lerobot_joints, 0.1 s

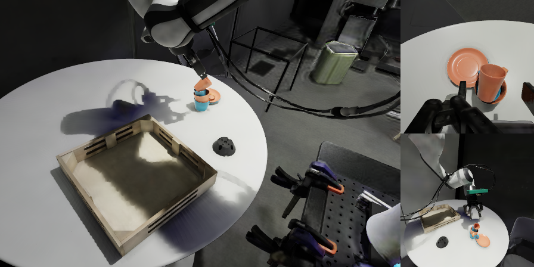R joints -5 42 -2 -81 -34 106 -44, 643 -205 155, -28 -53 -80, -82 57 -8, 66. Camera 323 442 542, 30 -67 -68, -87 -48 10
{"j1.pos": -5.0, "j2.pos": 42.1, "j3.pos": -1.6, "j4.pos": -81.4, "j5.pos": -33.6, "j6.pos": 105.8, "j7.pos": -44.3, "grip.pos": 78}

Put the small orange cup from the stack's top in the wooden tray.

{"j1.pos": -6.9, "j2.pos": 43.3, "j3.pos": -0.9, "j4.pos": -79.1, "j5.pos": -29.1, "j6.pos": 104.6, "j7.pos": -42.3, "grip.pos": 78}
